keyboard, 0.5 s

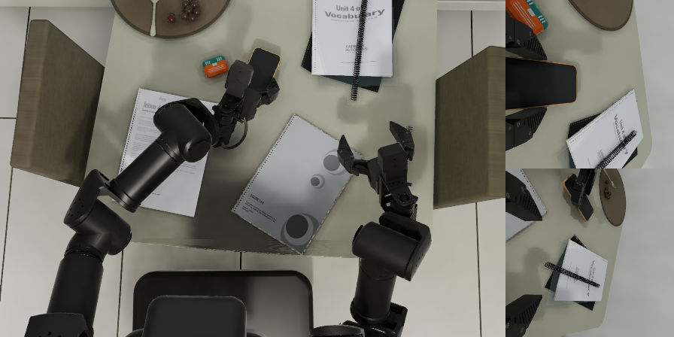R 256 1275 302, -21 56 80, 96 -3 27, 108. L 11 1377 457, 27 71 65, 92 0 -38, 74. Camera 1418, 0 99 16, 100 0 0

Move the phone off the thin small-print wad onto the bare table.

L> d6 f12 w9 x41
